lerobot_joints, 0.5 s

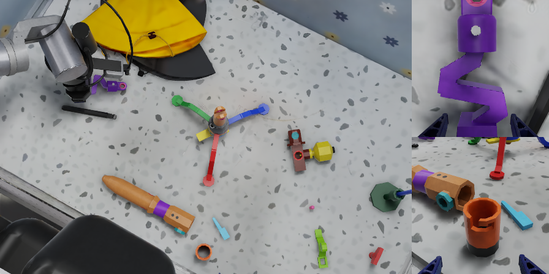R joints 0 -58 98 -97 112 67 45, 106 -148 49, 78 56 -27, 59 -81 0, 64. L joints -61 68 -79 -84 82 59 113, 367 341 37, 0 -1 -100, -84 -54 0, 53. Camera 191 -101 1317, 16 9 -98, 48 -87 0
{"right_j1.pos": -0.2, "right_j2.pos": -58.4, "right_j3.pos": 97.9, "right_j4.pos": -97.4, "right_j5.pos": 111.7, "right_j6.pos": 67.4, "right_j7.pos": 44.5, "right_grip.pos": 62, "left_j1.pos": -61.3, "left_j2.pos": 68.4, "left_j3.pos": -79.4, "left_j4.pos": -84.5, "left_j5.pos": 82.1, "left_j6.pos": 59.0, "left_j7.pos": 112.6, "left_grip.pos": 51}

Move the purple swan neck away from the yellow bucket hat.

{"right_j1.pos": -0.2, "right_j2.pos": -58.4, "right_j3.pos": 97.9, "right_j4.pos": -97.4, "right_j5.pos": 111.7, "right_j6.pos": 67.4, "right_j7.pos": 44.5, "right_grip.pos": 62, "left_j1.pos": -61.2, "left_j2.pos": 68.2, "left_j3.pos": -79.5, "left_j4.pos": -83.9, "left_j5.pos": 82.2, "left_j6.pos": 59.1, "left_j7.pos": 113.0, "left_grip.pos": 0}
